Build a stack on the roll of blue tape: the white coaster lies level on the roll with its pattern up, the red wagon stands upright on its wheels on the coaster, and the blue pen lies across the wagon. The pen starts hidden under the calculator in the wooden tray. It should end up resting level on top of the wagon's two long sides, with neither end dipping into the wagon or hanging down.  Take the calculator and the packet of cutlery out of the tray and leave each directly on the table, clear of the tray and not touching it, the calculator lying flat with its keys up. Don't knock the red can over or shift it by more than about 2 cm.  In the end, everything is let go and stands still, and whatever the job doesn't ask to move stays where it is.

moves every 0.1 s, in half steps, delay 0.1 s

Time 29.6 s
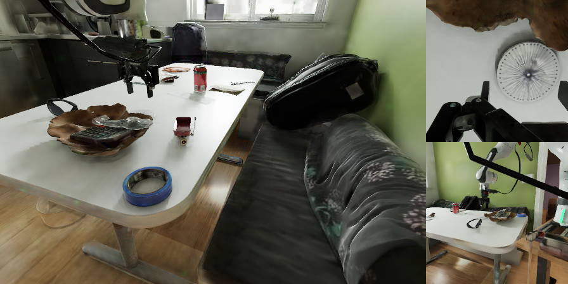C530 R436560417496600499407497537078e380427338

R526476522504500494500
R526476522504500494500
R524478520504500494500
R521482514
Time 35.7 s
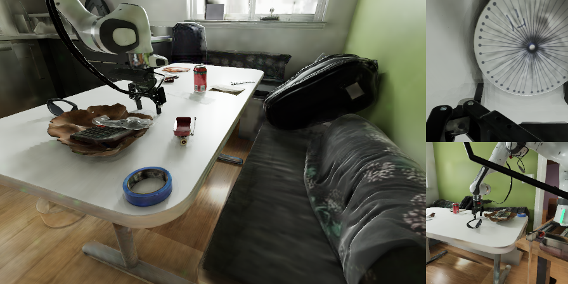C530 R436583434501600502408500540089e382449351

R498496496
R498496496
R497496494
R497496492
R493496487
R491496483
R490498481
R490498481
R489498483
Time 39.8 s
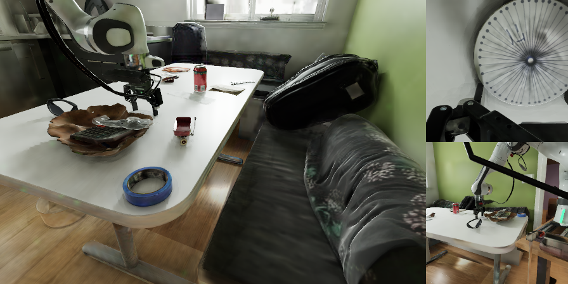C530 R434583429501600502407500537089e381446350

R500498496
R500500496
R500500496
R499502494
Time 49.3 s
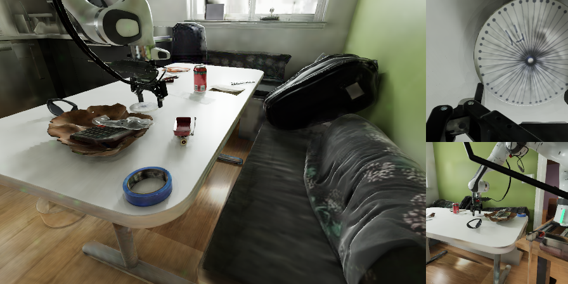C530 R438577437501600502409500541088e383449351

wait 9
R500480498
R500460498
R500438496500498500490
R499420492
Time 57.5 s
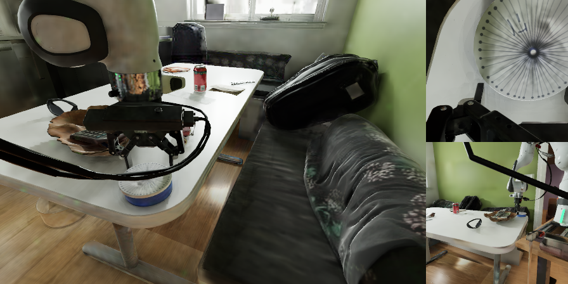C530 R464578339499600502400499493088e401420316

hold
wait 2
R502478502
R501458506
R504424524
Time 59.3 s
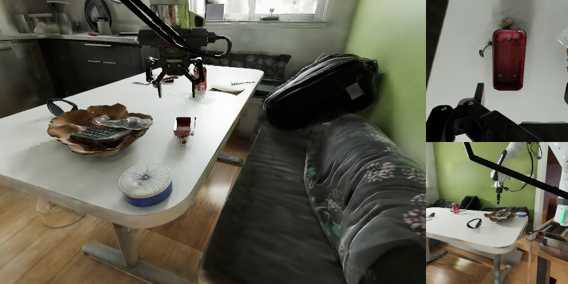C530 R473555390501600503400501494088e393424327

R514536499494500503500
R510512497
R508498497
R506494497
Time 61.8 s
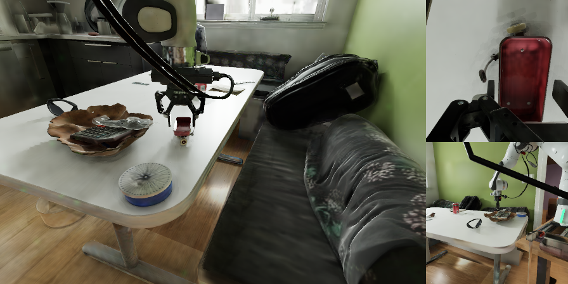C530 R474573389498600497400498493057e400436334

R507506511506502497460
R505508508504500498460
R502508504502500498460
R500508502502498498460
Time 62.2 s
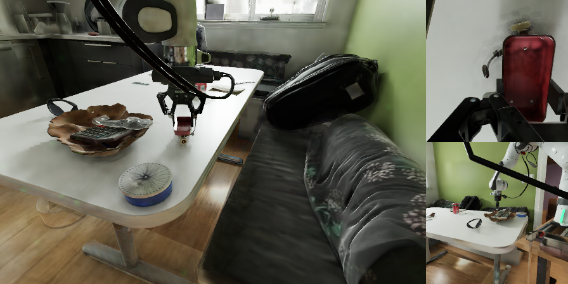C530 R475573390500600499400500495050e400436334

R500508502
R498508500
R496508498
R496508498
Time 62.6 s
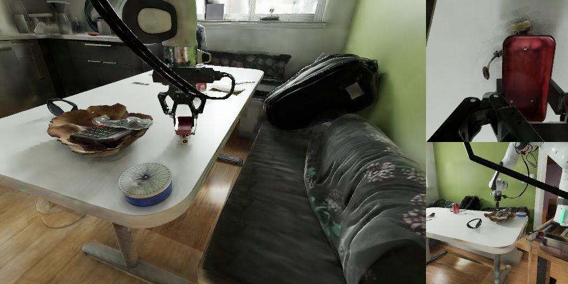C530 R476573391500600500400500495050e400436334

R494484497
R494458497
R491412485498498502490
R490364473498496502490
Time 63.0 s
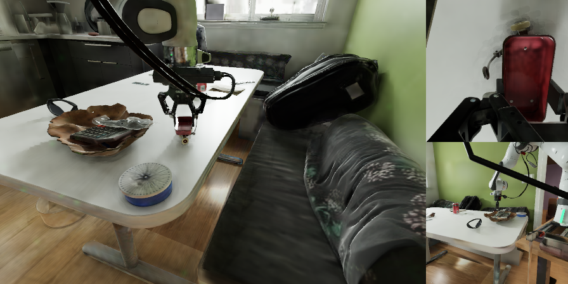C530 R476572391501600501400501494050e399434333

R478342426498492502490
R466336379496490502490
R448368329494490503490
R435400302494490503490
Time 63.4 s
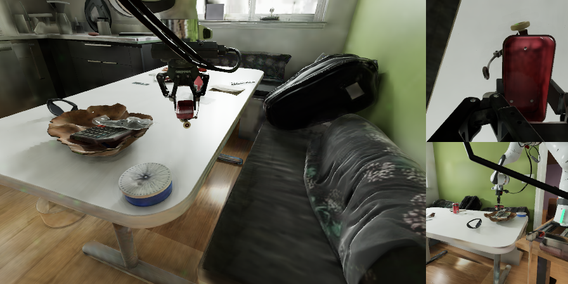C530 R477555383502600502400502490050e395424325

R426428289496490506490
R425440291498490504490
R429460297498490500490
R432478306500490500490
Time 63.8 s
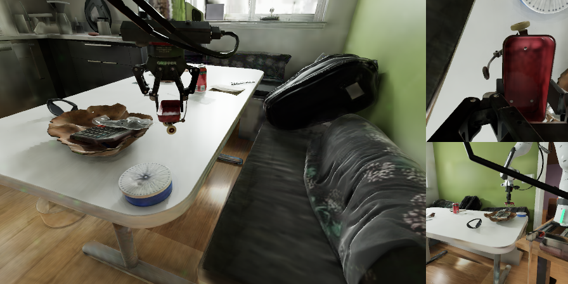C530 R471549354499600499401499487050e389412312

R439524346500488498490
R450566385502488498490
R463576435502492500490
R476572470
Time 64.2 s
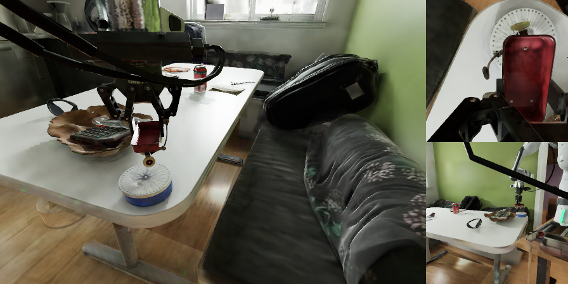C530 R464557333500600500402500482050e388409306

R491542493
R498516502
R504496502
R506484503
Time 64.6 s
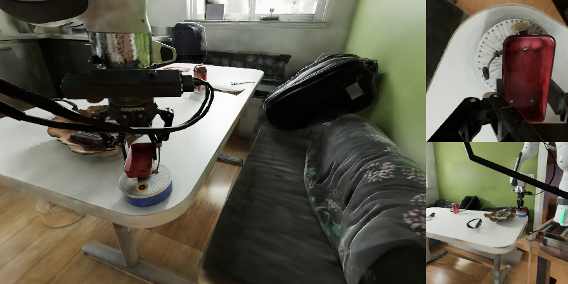C530 R462565332499600499402499481050e391411309

R508482503
R506482503
R504484502
R500486502
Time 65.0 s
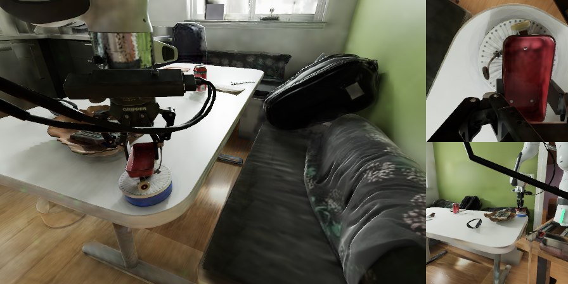C530 R463564332500600499402500481050e391411309

R496488502
R492492501
R490496499
R490500497
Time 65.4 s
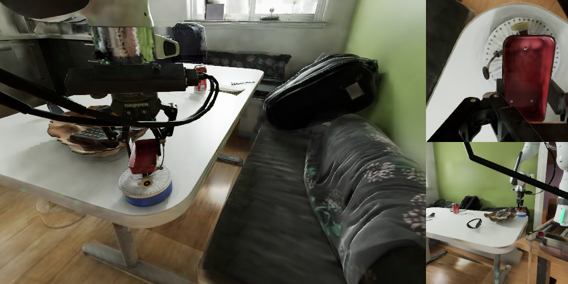C530 R464562333501600500402501481050e391411308

R490502495
R492502495
R494500496
hold
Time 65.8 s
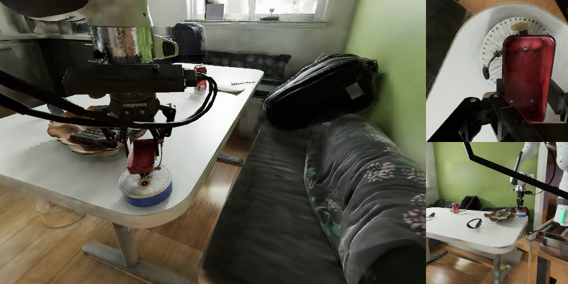C530 R463562333499600500402499481050e391411308

hold
hold
hold
hold
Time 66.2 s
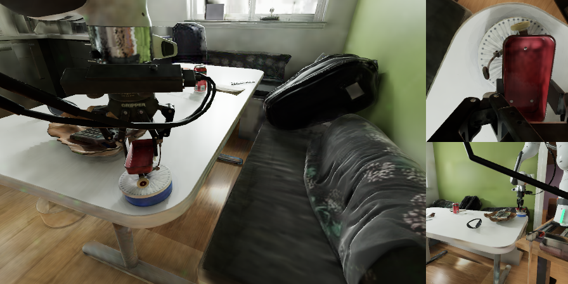C530 R463562332499600500402499481050e390410308

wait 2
R504502496
R504504494
R504508494
R504512496
R502514498
R502518502
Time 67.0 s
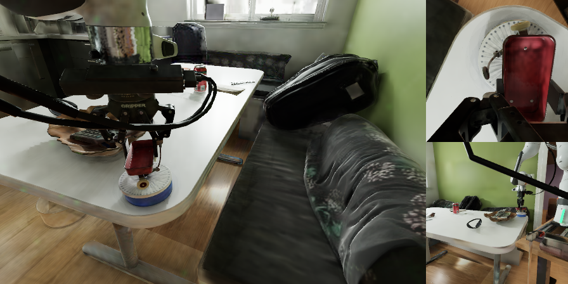C530 R463562331499600500402499481050e391410307

R504520502
R504522504
R506522503
R508520503
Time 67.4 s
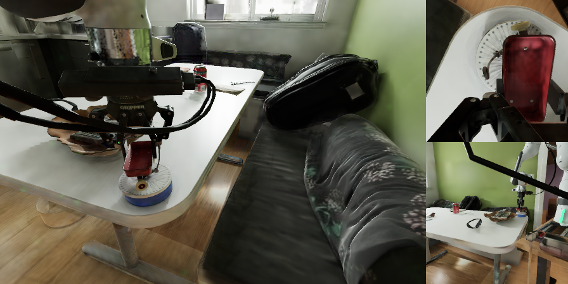C530 R462563331498600500402499480050e391411307

R510518505
R510516505
R512514505
R512512505
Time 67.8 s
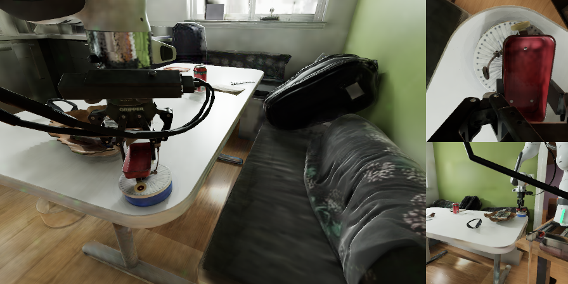C530 R462564331498600500402498481050e391411308

R514510505
R512506503
R510502503
R504502500
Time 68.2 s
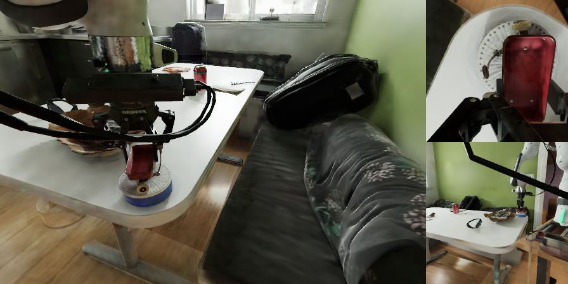C530 R463565332499600500402499481050e392412309

hold
hold
hold
R500502500498498500514
R500502500498498500514
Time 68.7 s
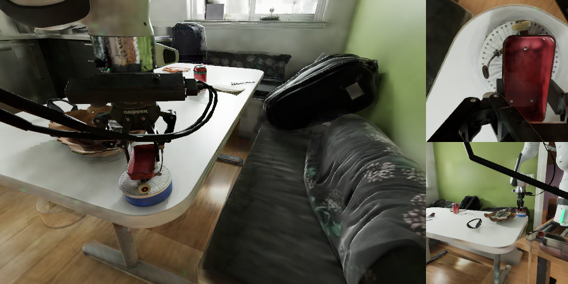C530 R463565332499600500402500481050e393412309

R500502500498498500514
R498500500498498500508
hold
R500494502
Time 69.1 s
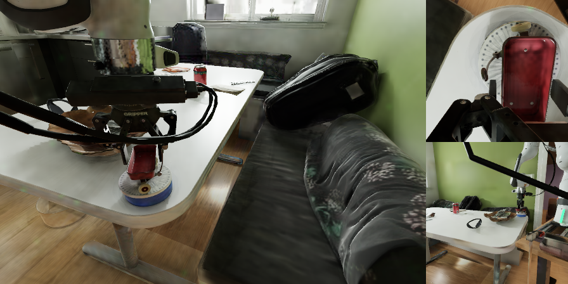C530 R463566332499600500402499481064e393412309

R500494502
R498494500
R498496500
R498496498
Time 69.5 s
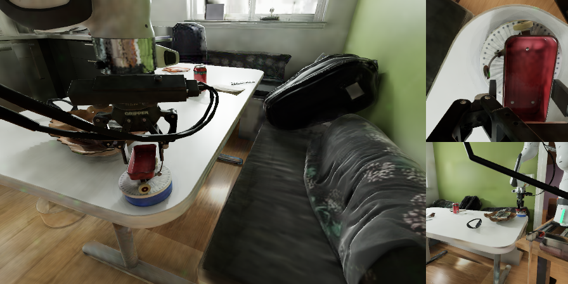C530 R464566332500600500402500479064e393412309

R498496498
R498474498
R498452498
R487436515502498500500
R469428533502494502500
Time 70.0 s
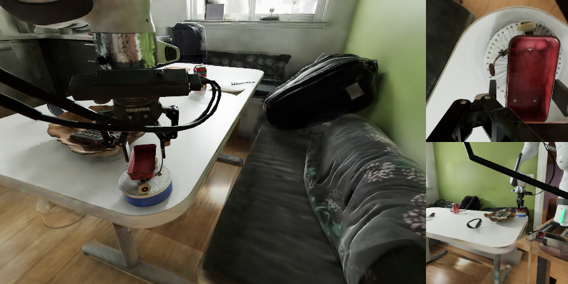C530 R465562332502600499402501478064e391411308

R442440565502470504500
R422456588502448504500
R406472610500434504500
R399482624499426506500
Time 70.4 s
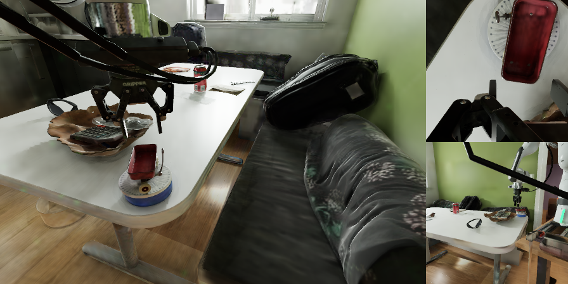C530 R459554345502600500409502459064e385408307

R397486630499424506500
R401488630499424506500
R409486631498426504500
R417484629498426504500
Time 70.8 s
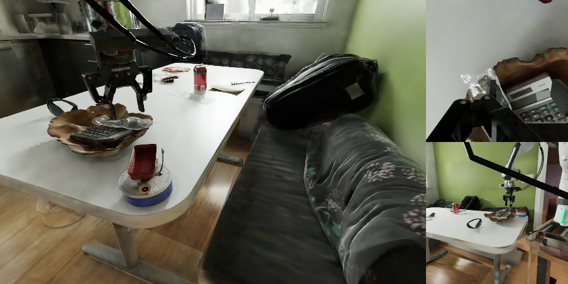C530 R445553364502600501428502431064e380407309

R432488611498436504500
R446492590496446504500
R472502552496466504500
R488508523496482504500
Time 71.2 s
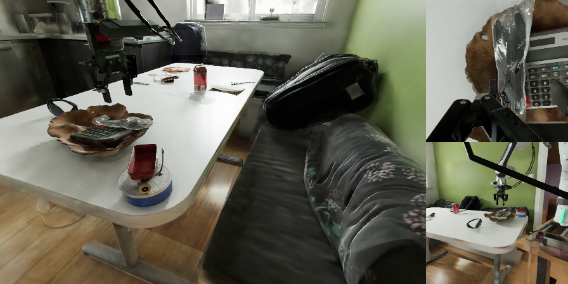C530 R433550383502600502455502411064e378407312

R500510504496490506500
R502510498496494506500
R502508498496496506500
R502506498498498504500
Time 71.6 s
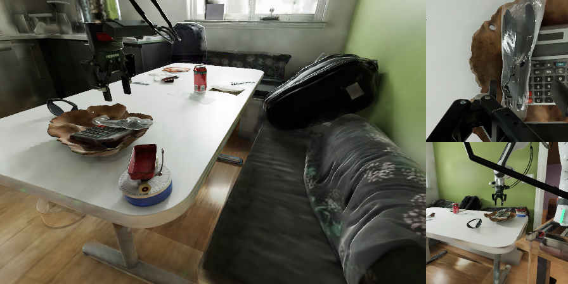C530 R433550383502600501458501409064e378408314

R502506498
R500504500
hold
R496500504
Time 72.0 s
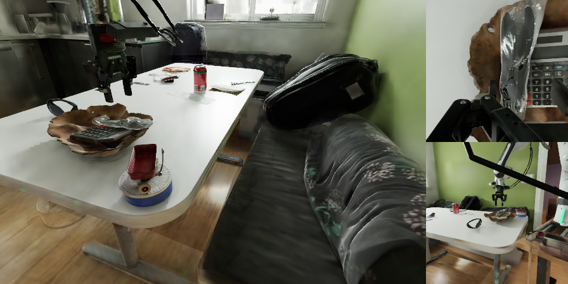C530 R434551383501600500459500409064e378408314

R496500504
R496500502
hold
hold
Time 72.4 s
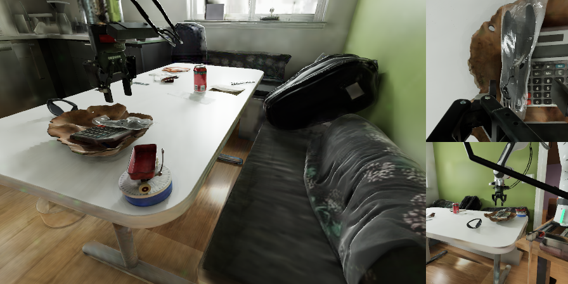C530 R433551383500600500459500409064e378409314

hold
hold
R498524500
R498548500
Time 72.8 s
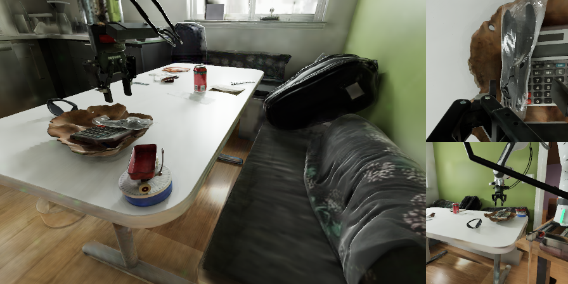C530 R433552383500600500458500409064e379409315

R496576502500502500500
R500596504
R503594506
R505582508
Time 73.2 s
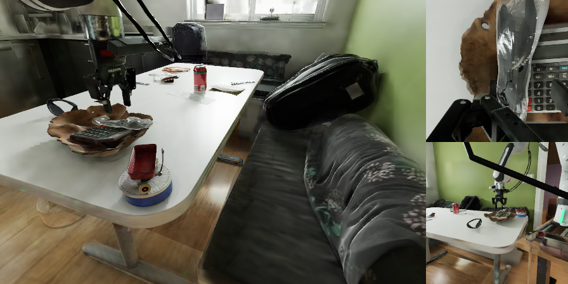C530 R431561382498600499458498409064e381412319

R509560511
R511542513
R511522513
R511510513
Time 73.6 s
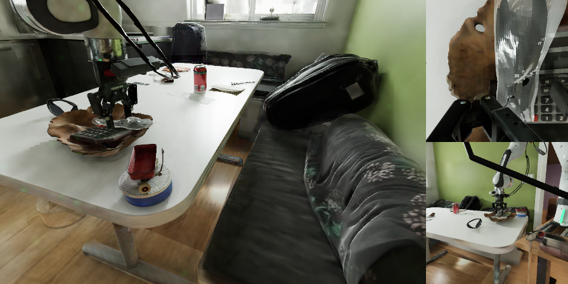C530 R431570382498600498457498410064e385417324

R511502511
R509500511
R507500509504500496460
R507502507502500496460
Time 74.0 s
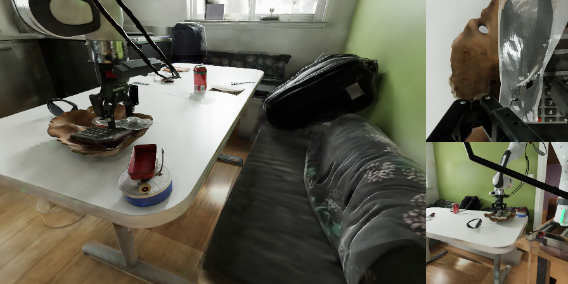C530 R432571383498600499457498410063e385418325

R506502504502500496460
R504502502502500498460
R502502500500500498460
R500502500500500498466
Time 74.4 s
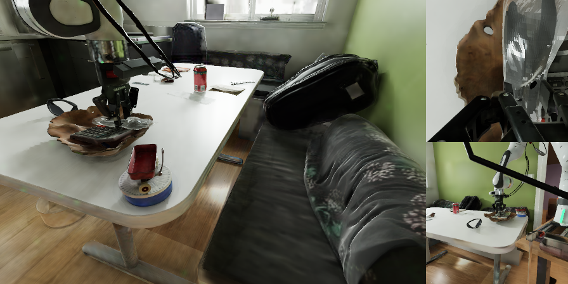C530 R432571384500600500457500410034e385418325

R500502500500500500466
R500502498500500500466
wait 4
R500480498
R500456498
R517424509502500502490
R532392521501500506490
R573398542503500512490
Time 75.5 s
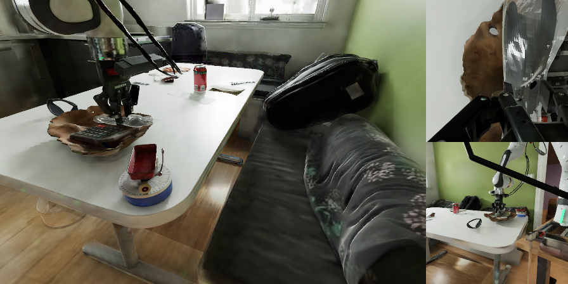C530 R435566386500600502457501410034e386417324

R605420563503500516490
R628460579504500518490
R635496590502500518490
R625550591502498520490
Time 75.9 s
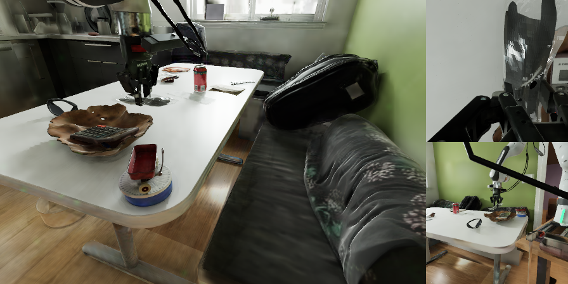C530 R449556393496600505456502410034e389418322

R615586592504498522490
R578604573502498520490
R550604554502498518490
R523576538501498512490
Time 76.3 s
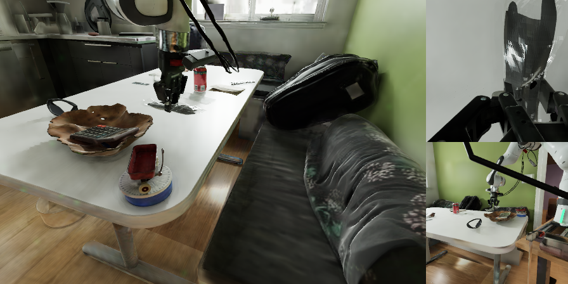C530 R467569403489599507456501410034e403435330

R506544529501498510490
R498518524501498508490
R496504520501498506490
R497502514
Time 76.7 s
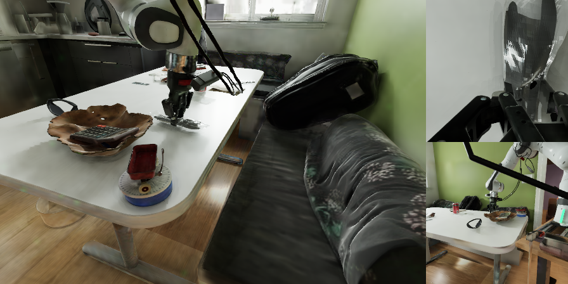C530 R468578405487599507456501410034e407443333

R497506510
R497502510
R497498508
R495498508
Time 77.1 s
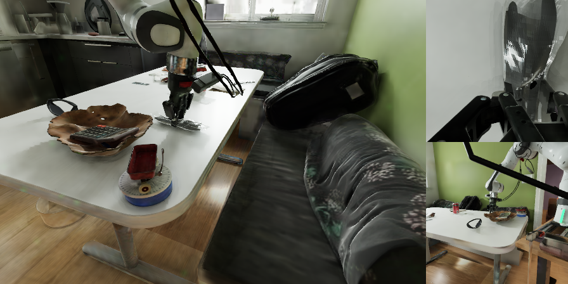C530 R468579405486599508456501410034e408445334

R495498508
R495498508
R495498508
R494498505
R494498503
R496498502
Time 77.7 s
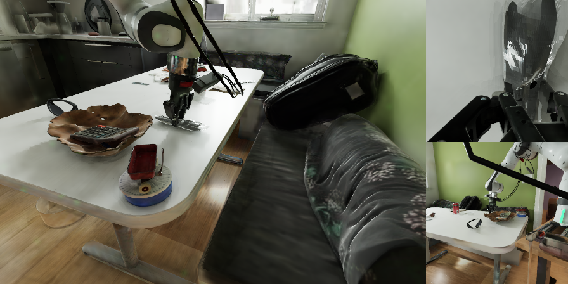C530 R468579406485599508457501410034e408445334

R496498500
R498498498
R498496498
R498496498
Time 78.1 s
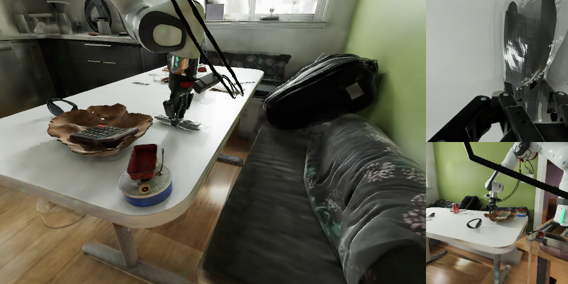C530 R467579407484598508457500410034e408446334

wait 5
R500496498500500500521
R500496498500500500521
R500496498500500500521
R500496498500500500514
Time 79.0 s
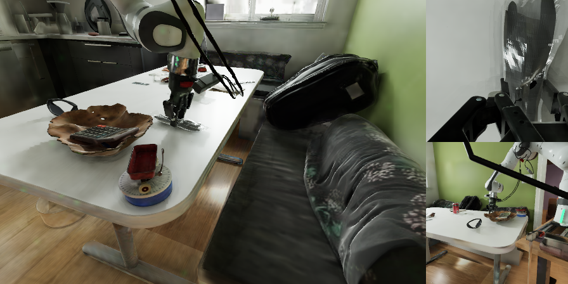C530 R467579406484598508457500410051e408446334

hold
hold
hold
hold
hold
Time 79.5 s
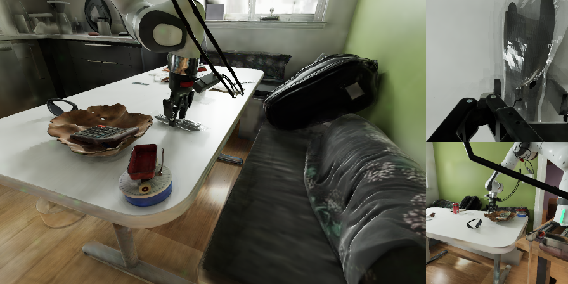C530 R468579406484598508457500410055e408445334

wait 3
R498480498
R498458498
R498420498503498492500
R497390494505496484500
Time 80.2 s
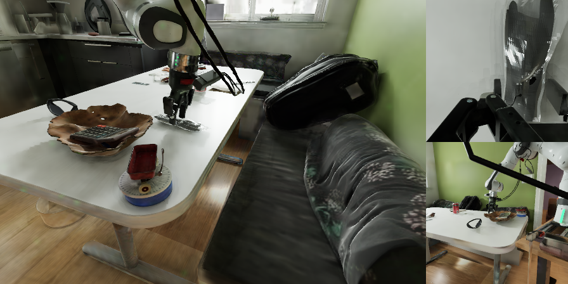C530 R468574407485598508457501410055e406441332

R470388457508492475500
R444400423511490465500
R413430384509488461500
R392454358509488461500
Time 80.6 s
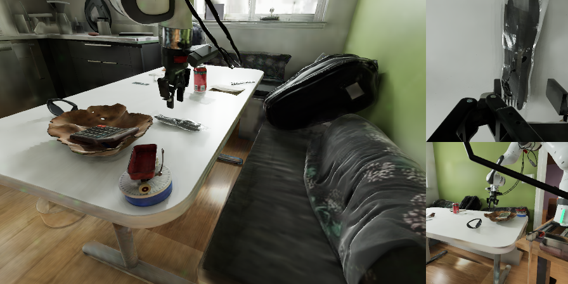C530 R466561404494599514460510409055e400430327

R383466346509488461500
R381468341511488461500
R385466344511488461500
R386460350513488461500
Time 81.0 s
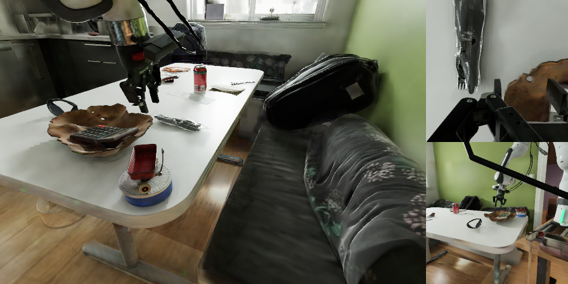C530 R451558384510598519468521408055e389414316

R396466357516488459500
R403472361516490459500
R437498394513492465500
R462522433513492471500
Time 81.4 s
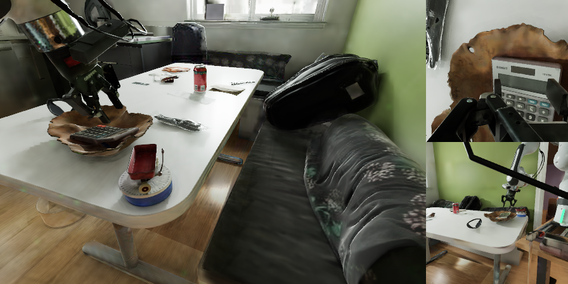C530 R433556361529592526479533408055e382407307

R486520479510492481500
R499516506509494489500
R510510519506496495500
R514500523506498495500
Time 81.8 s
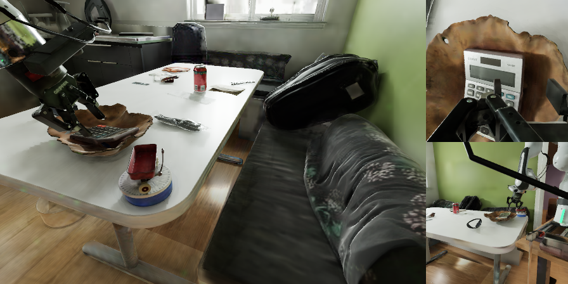C530 R429559355534590528484535408055e385408308

R516496525506498495500
R516494525506500495500
R512498521506500497500
R507502515
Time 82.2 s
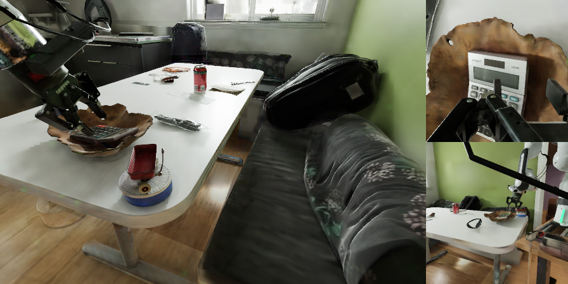C530 R431558357535589530485537408055e386409309

R503504508
R502504502
hold
hold
